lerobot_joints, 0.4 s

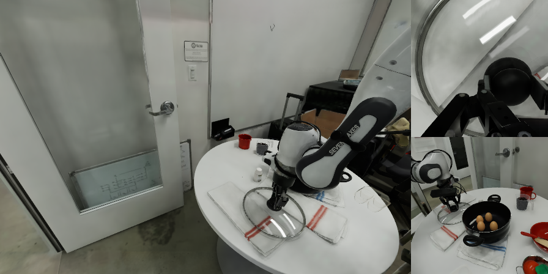R joints 20 58 -2 -106 6 165 -32, 560 176 55, 0 0 -100, -71 71 0, 46. Camera 346 692 602, 71 -52 -47, -58 -81 2
{"j1.pos": 19.5, "j2.pos": 58.1, "j3.pos": -1.6, "j4.pos": -106.1, "j5.pos": 6.0, "j6.pos": 165.0, "j7.pos": -32.2, "grip.pos": 54}

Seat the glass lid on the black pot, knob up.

{"j1.pos": 19.7, "j2.pos": 55.2, "j3.pos": -1.7, "j4.pos": -108.1, "j5.pos": 6.0, "j6.pos": 164.0, "j7.pos": -32.1, "grip.pos": 6}
